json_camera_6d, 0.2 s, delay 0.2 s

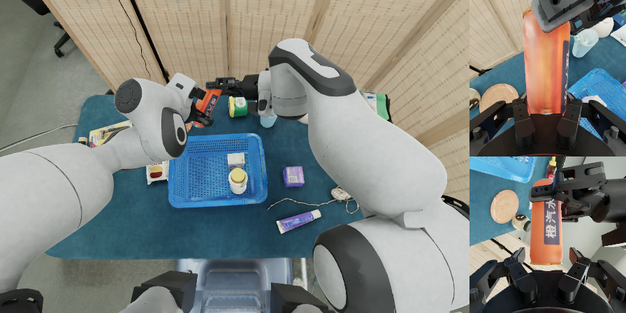R -65 -217 698, -93 -8 36, -37 3 -93, 76. L -111 -140 734, 30 -7 95, 82 52 -22, 52. Camera 858, -1 -36 -93
{"right": {"position": [-0.065, -0.217, 0.698], "rotation": [-0.061, 0.997, 0.054, -0.367, 0.028, -0.930], "gripper": 0.076}, "left": {"position": [-0.111, -0.140, 0.734], "rotation": [0.483, -0.850, -0.210, 0.824, 0.522, -0.220], "gripper": 0.052}}

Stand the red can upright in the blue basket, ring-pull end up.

{"right": {"position": [-0.078, -0.219, 0.704], "rotation": [-0.063, 0.997, 0.052, -0.368, 0.025, -0.930], "gripper": 0.076}, "left": {"position": [-0.111, -0.140, 0.734], "rotation": [0.483, -0.850, -0.211, 0.824, 0.522, -0.219], "gripper": 0.052}}
